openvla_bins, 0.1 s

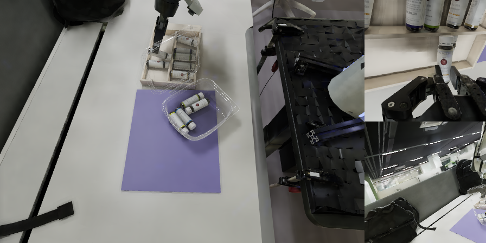R -88 -247 696, -29 74 60, 1 63 -78, 21. Camera 566, 0 -45 -89

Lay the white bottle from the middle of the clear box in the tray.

127 129 130 127 137 123 0
